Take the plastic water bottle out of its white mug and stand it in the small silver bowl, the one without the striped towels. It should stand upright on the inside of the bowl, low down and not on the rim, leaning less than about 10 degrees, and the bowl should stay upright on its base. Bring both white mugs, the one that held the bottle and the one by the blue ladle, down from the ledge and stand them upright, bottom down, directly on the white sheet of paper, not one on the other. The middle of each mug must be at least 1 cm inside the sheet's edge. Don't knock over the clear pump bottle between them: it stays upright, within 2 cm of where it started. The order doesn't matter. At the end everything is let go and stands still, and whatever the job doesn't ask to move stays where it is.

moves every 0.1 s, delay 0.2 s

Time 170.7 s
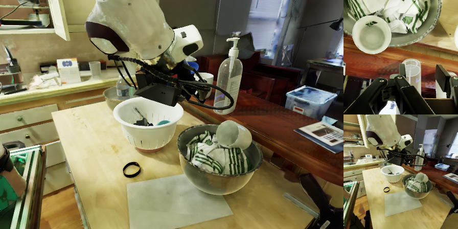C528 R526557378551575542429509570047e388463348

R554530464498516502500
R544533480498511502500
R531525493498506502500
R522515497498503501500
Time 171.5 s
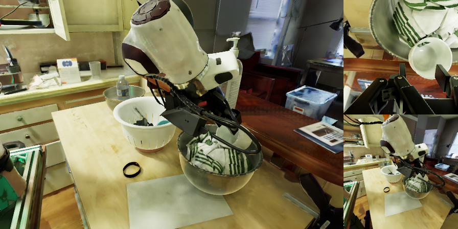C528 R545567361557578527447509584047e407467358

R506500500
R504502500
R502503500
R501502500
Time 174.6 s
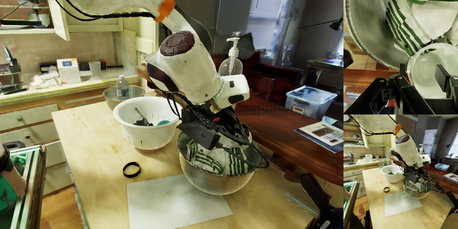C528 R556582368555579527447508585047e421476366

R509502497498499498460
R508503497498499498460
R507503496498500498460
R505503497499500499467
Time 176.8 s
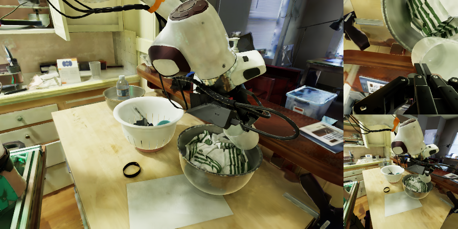C528 R559566363555581521446515582003e417473364

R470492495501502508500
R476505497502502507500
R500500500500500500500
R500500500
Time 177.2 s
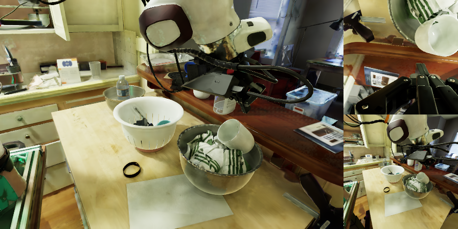C528 R555554361551584520445514582000e410469359

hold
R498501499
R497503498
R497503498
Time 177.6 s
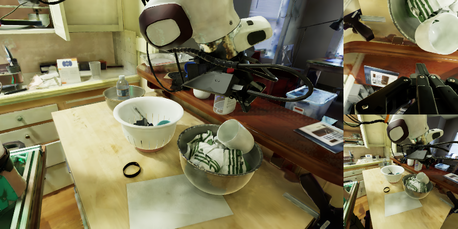C528 R555553362552583520445514582000e410469359

R495506501495497501514
R493508503490493501505
R490511506483489500509
R488513507479487498500
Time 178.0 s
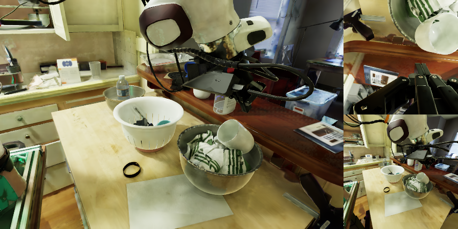C528 R555554362551583520443516581008e410469360

R486514508478486497511
R483516507479486496506
R482515506480486494511
R481514504481485493507
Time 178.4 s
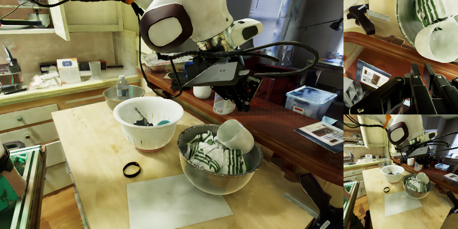C528 R555556366552585510433533567016e409469361

R479513504482485492511
R478512505483484491506
R477511506484484490510
R476511507486484489505
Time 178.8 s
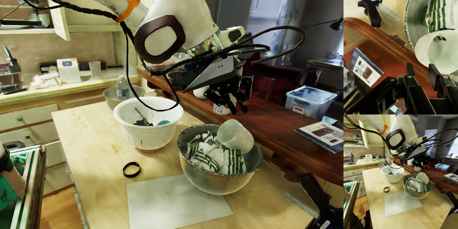C528 R554559369559581501428552545029e409469363

R476511508487484489511
R476512508489483488506
R483515506492486490508
R490520504494489492500
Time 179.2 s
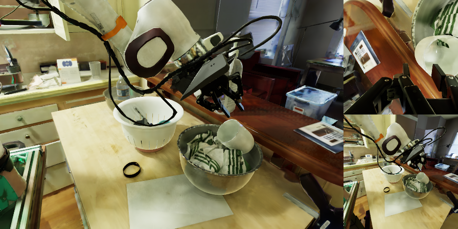C528 R552561372569572499430568521040e408469364

R494518501496494496500
R496514498498497499500
R496509495
R495504494
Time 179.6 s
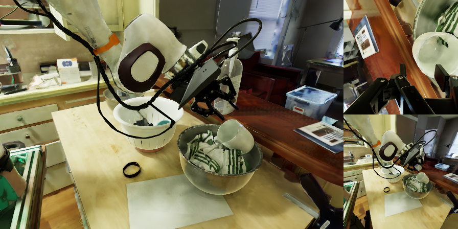C528 R550564375575566502434575508046e409469367

R495502494
R495502495
R495502496
R495501497
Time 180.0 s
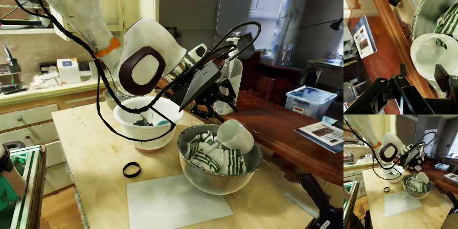C528 R550565374575566502434575506046e410470367

R495501499
R496500501
R496500501
R497500501
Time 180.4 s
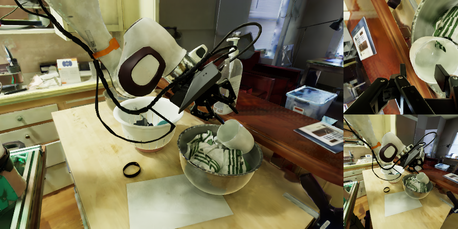C528 R550566373575566502434575506046e410470367

R498500500
hold
hold
hold
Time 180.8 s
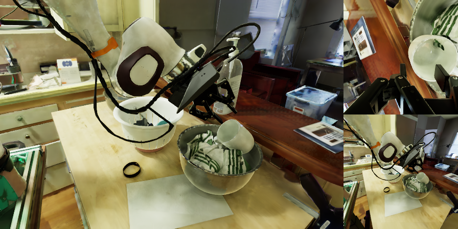C528 R549566374575566503434575507046e410470366

hold
R507505500
R514510500
R523516500
R533520499500500498500
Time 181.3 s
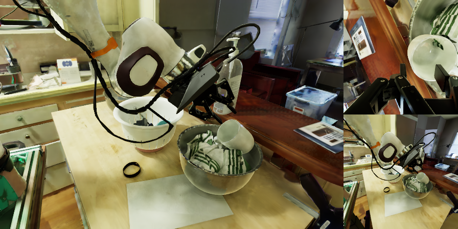C528 R548566374575566503434574507046e410470366

R539524499
R541529500
R538528501
R534524503
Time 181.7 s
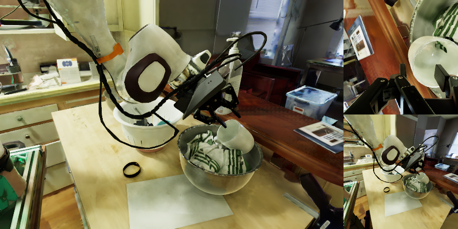C528 R553570373575566504434574507046e416472365

R526517503
R520510503
R514506502
R511505501
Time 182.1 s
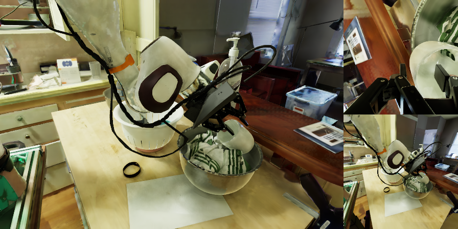C528 R560576374575566504434575507046e423477366

R510505501500501500460
R509505501500501500460
R509505501499501500460
R506505500499500500468
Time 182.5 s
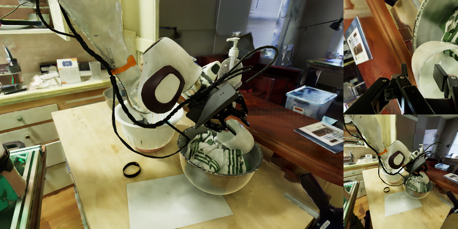C528 R561576374575566504434575508037e424478367

R504503500499500500478
R502501499500500500488
R499501499500500500494
R499501499500500500494
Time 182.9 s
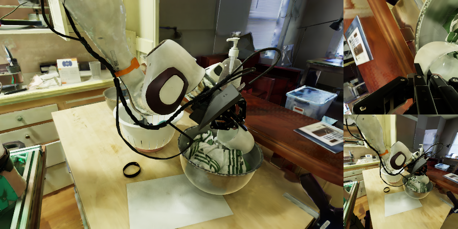C528 R563577374576565504435575507007e426479367

R499501499500500500493
R499501499
R499501499
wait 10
R497498499
R496495498
R495494498
R494491498
R492488498
R491487499
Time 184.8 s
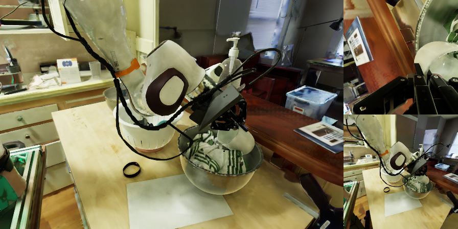C528 R563577374576565504435575508007e426479367

R490484498
R488482499
R488481499
R487480500
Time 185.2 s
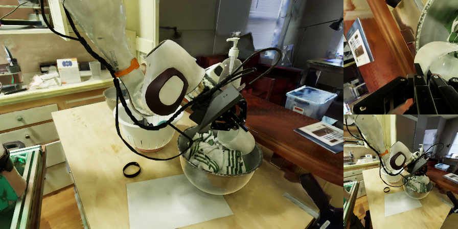C528 R563576373576565503435575508007e425479367

R487479500
R488479501
R488478501
R488477502
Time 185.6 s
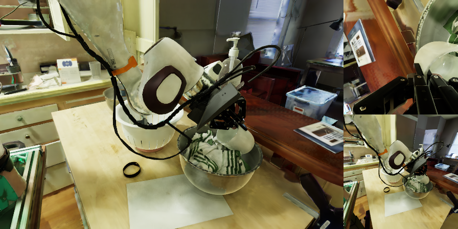C528 R561575372576565504435576508007e424478366

R488477502
R488476502
R488475502
R489476502
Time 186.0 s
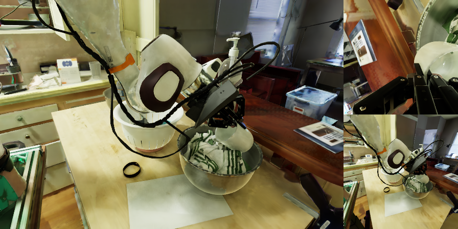C528 R560573372576565504435575509007e422476365

R489475502
R489475502
R489476502
R488475502
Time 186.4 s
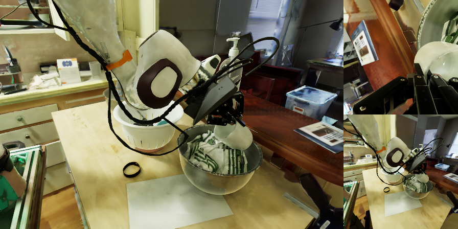C528 R559571371576565504435575509007e420475364

R488475502
R489476502
R489475502
R488475502
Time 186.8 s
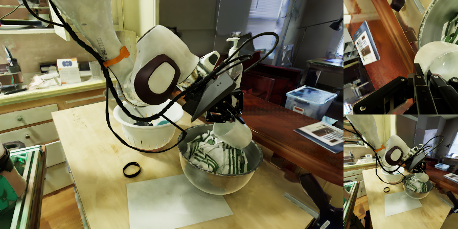C528 R558568371576565504435575509007e418473363

R489476502
R490478502
R491481503
R492483503
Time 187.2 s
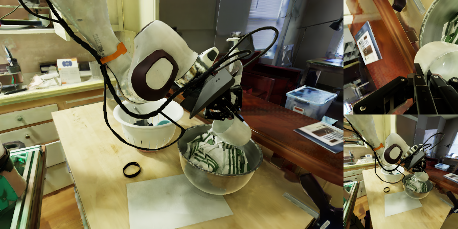C528 R556566370576565503435575510007e416472362

R493484504
R493484504
R494484503
R495488502
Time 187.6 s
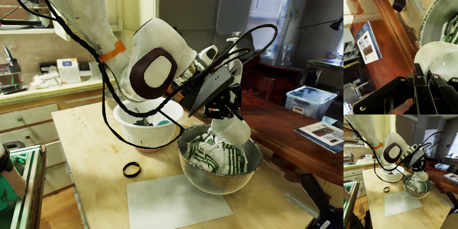C528 R556565370576565503435575509007e415471362

R497494500
hold
R501503500
R502503500
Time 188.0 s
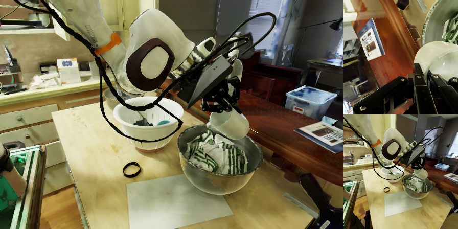C528 R554561371576565504435575507007e411470360

R503502500
R504501500
R504501500
R504501501
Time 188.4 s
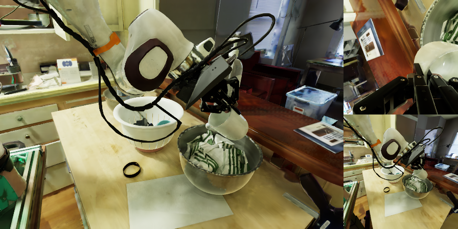C528 R553561371575566504434575507007e411469360

R504501501
R504501500
R504500501
R504499501
R504498501
R503498501
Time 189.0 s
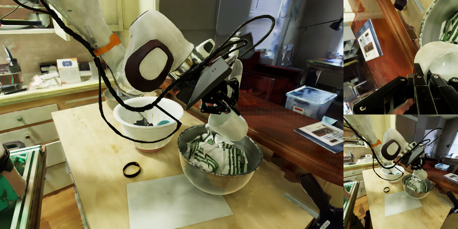C528 R553562371575566504434575507007e411470360

R502499500
hold
hold
hold
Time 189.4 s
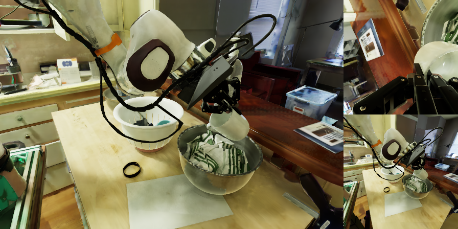C528 R554562371575566504434575507007e412470361

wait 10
R494492496
R488485491
R475477481499505505493
R463471472499508509493
R454478467498514516493
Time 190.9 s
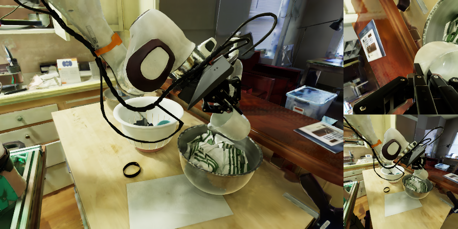C528 R554560370576565503435576508007e411469360

R450485467499517520493
R450493468500520522493
R452498470501520523493
R455501471503521523493
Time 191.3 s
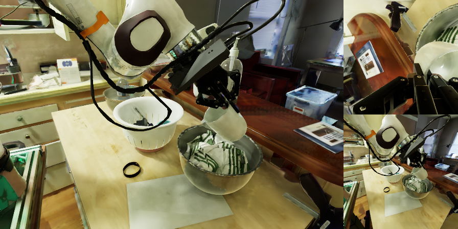C528 R545554358564576490426565518007e400465353

R459500472504522522493
R463499472504522522493
R465497472504522522493
R466497472505522521493
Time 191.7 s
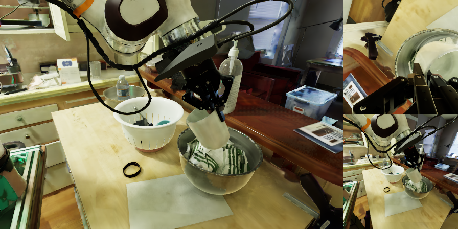C528 R535556349546587482420549534007e394463349

R467497470506523521493
R468502468507523520493
R469507467507524520493
R470521468508523520493
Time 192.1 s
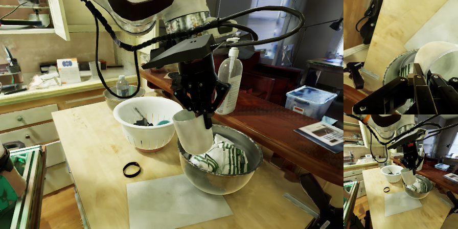C528 R525556341523596482422530555007e395463349

R470532469508523520493
R474548474507520517493
R478558479506516515493
R484565487503510511493
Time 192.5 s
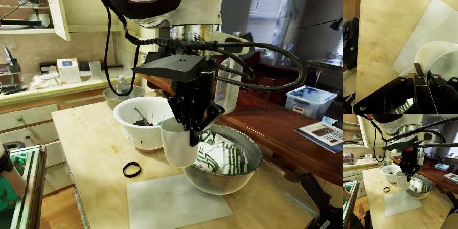C528 R516562332503599489433510574007e399465350

R488569494502505509493
R492569498501501505493
R494569501501499504493
R494556501501498503493
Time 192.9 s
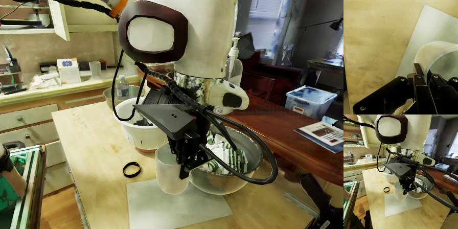C528 R513583327493600494443501582007e411469356

R494544501501498502493
R495525501
R495511502
R494502503502498501493
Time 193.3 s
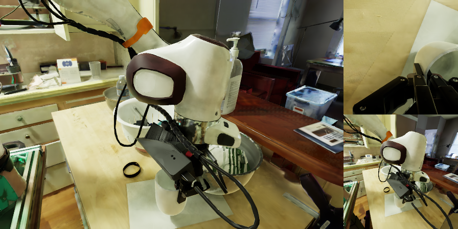C528 R513598327491599493444501583007e418473360

R494498504503498501493
R494498504503498501493
R494498504502498501493
R494497504
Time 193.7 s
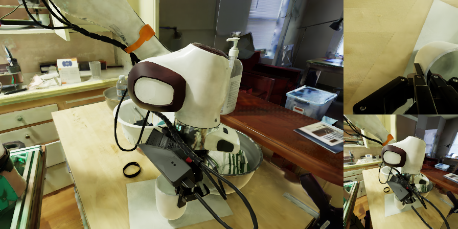C528 R513600326491599492443501582007e420474360

R494497504
R494498503
R495498501
R496499500
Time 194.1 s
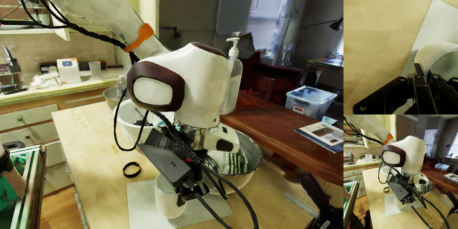C528 R512600327492599494442500582007e419474360

R497500499
R499500498
R500500498
R500500498
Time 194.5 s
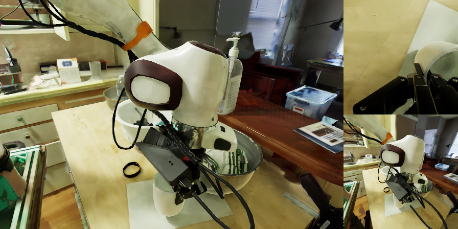C528 R511600328491599495442499582007e418473359

hold
hold
hold
hold
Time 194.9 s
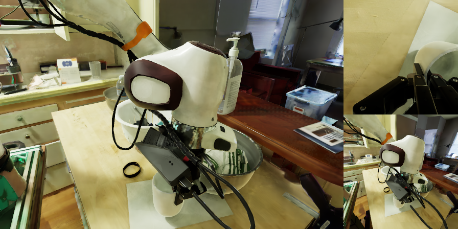C528 R511600328491599494442499581007e419473359

R501509499
R501518499
R501523499
R502527500
R505523500
R507517500
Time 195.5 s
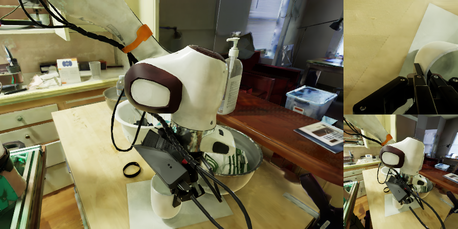C528 R510602327489599494442499581007e419474359

R508511500
R508507500
R508506500501500497539
R506506500501500498539
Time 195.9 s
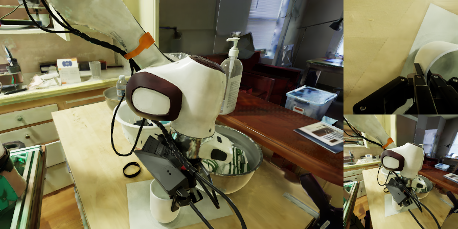C528 R509605327488599493442499581007e421475360

R504505499501500499536
R502505499500500500526
R501505499499500500517
R501503500499500500508
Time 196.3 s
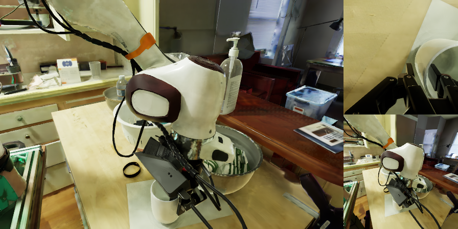C528 R511606328491599495442499582033e422475360

hold
hold
hold
hold
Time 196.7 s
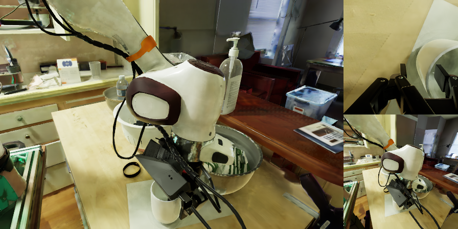C528 R511607327491599494442500581045e422476360

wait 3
R500489500
R500478501
R501459502
R499442503
R497429510501502502500
R496423516501504501500
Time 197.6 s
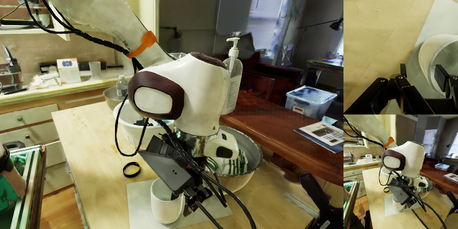C528 R514602327492600494441501581045e421475360

R497429535502509500500
R497438550502513499500
R497452567502517498500
R498462577501519497500
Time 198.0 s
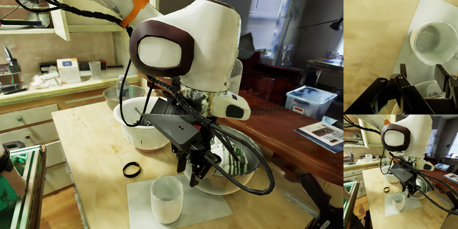C528 R516582333494600497445500583045e412470357

R498469581501521497500
R498471581501522496500
R499471579500522496500
R501470577500523495500
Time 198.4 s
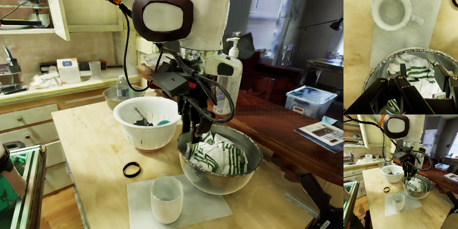C528 R519571357499600501461499592045e406467357

R503469577499523494500
R504470577499523494500
R506470576499523493500
R507471576498523493500
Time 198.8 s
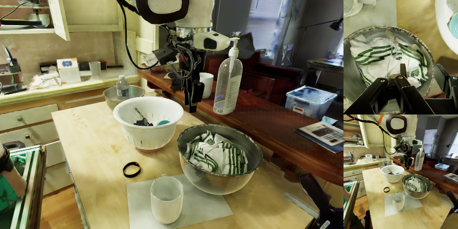C528 R520562384505600503481498598045e403466360

R510472575497523493500
R512474576496523493500
R514477576496523494500
R515478576495523494500
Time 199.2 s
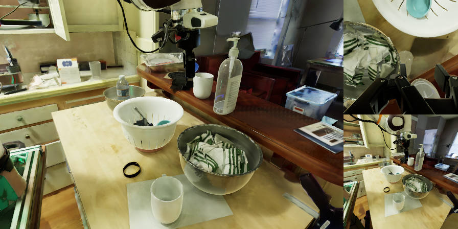C528 R522552409514599503503497600045e402467365

R521485571494522495500
R527492566493520496500
R530502548494515497500
R533511531494511498500
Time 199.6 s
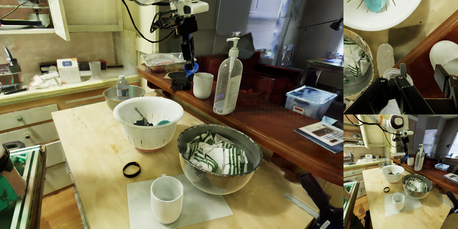C528 R525545434520598500522495597045e407471375

R525511513494507500500
R516507502495505501500
R508501497497504501500
R503497495498503501500
